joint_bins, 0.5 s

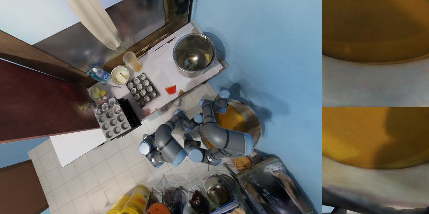R joints -96 -121 -114 -42 85 141, 495 -435 647, -11 -7 -99, -54 84 0, 88. L joints -131 -125 -116 -22 78 57, 296 -296 638, -5 -24 -97, -99 16 1, 88. Camera 304 -36 1956, 7 14 -99, 10 -99 -13

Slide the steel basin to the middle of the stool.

119 122 142 119 128 132 255 129 121 145 114 126 144 255
